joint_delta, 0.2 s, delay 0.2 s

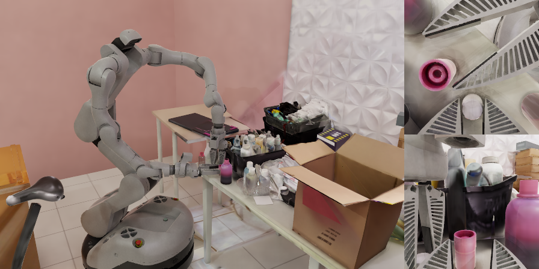R joints -62 3 -17 -53 -10 43 6, 482 69 40, 86 50 -7, 50 -86 -1, 55. L joints -31 33 114 -96 -40 56 -33, 455 138 20, -1 0 -100, -100 -6 1, 30. Camera 1043 -1655 902, -33 88 -34, 94 35 0

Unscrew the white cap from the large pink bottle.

R500500500500500499500501 L498500504500503495498515
